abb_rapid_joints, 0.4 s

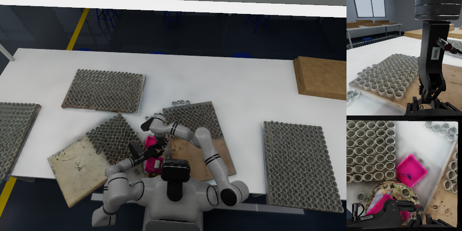R joints 112 110 -129 -41 -91 -91 209, 291 96 185, 0 0 -100, 64 -77 0, 14. L joints 27 -111 92 120 99 63 -118, 282 107 174, 57 -68 -46, -76 -64 0, 34. Camera -111 2 1315, 49 3 -87, 6 -100 0
T_ROB_R: MoveAbsJ [112.2,109.6,-129.5,-41.3,-90.8,-91.0,209.1], vmax, fine, tool0;
T_ROB_R: g_MoveTo 13.7;
T_ROB_L: MoveAbsJ [27.5,-111.4,92.0,120.5,99.0,63.3,-118.4], vmax, fine, tool0;
T_ROB_L: g_MoveTo 34.3;

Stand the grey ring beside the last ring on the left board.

T_ROB_R: MoveAbsJ [114.6,103.8,-127.3,-41.2,-88.5,-96.6,206.8], vmax, fine, tool0;
T_ROB_R: g_MoveTo 40.0;
T_ROB_L: g_MoveTo 0.1;
